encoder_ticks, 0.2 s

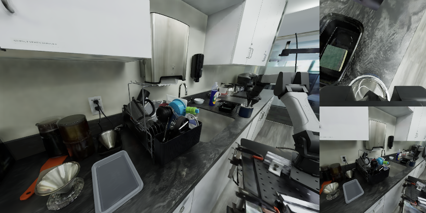R joints -59 143 138 -52 0 2, 292 -495 113, 26 -47 -84, -87 -48 0, 19. Camera 126 618 410, 74 -57 -35, -61 -79 -1
1371,3674,3615,1454,2053,2066,19

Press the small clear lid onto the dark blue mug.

1382,3621,3560,1489,2051,2052,20
